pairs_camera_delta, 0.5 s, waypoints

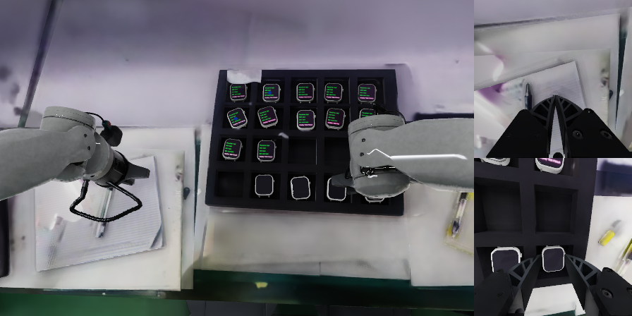R 267 65 805, 28 25 93, 96 -6 -28, 37. L -227 47 878, 14 26 95, 98 8 -17, 8. Camera 846, -14 -26 -96

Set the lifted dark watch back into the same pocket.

R: grip=-7 | L: position x=+1 y=+0 z=+8 rotation rx=+0.3 ry=+0.0 rz=+0.0 grip=-5
